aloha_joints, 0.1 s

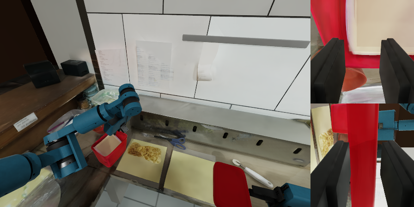R joints 108 -13 12 103 14 56 112, 267 -357 158, 28 96 0, -1 0 100, 19. L joints -143 -100 153 -86 -25 129 56, 535 200 175, 21 33 -92, -85 53 -1, 22. Torso joints 317. Base. Camera 58 1 689, 81 0 -58, 0 -100 1
[-2.490, -1.752, 2.669, -1.495, -0.436, 2.252, 0.980, 0.30, 1.877, -0.232, 0.212, 1.805, 0.241, 0.985, 1.951, 0.26, 0.317, 0.000, 0.000, 0.000]

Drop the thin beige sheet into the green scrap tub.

[-2.483, -1.744, 2.678, -1.472, -0.427, 2.214, 0.997, 0.28, 1.877, -0.232, 0.212, 1.805, 0.241, 0.985, 1.951, 0.09, 0.317, 0.000, 0.000, 0.000]
